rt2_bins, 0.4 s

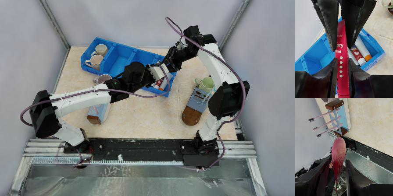R 325 -90 273, 14 72 -68, -29 -62 -73, 28. L 296 -60 273, 69 -68 -26, -70 -53 -47, 16. Camera -184 -14 874, 49 -1 -87, 1 -100 2

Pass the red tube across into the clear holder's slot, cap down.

0 128 128 128 128 128 128 255 128 128 128 128 128 128 255
